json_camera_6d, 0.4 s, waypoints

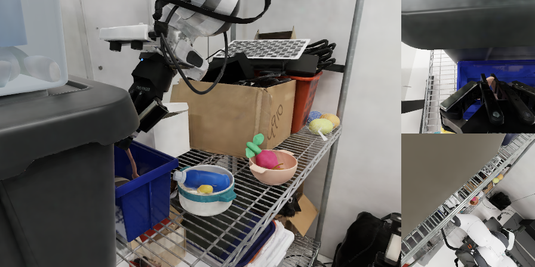R -141 14 470, -40 90 -15, -74 -22 64, 15. Camera 361, -2 -93 -36
{"arm": {"position": [-0.141, 0.014, 0.470], "rotation": [-0.543, -0.364, -0.757, -0.739, -0.221, 0.637], "gripper": 0.015}}

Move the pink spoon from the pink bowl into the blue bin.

{"arm": {"position": [-0.144, 0.062, 0.489], "rotation": [-0.566, -0.287, -0.773, -0.744, -0.227, 0.629], "gripper": 0.000}}
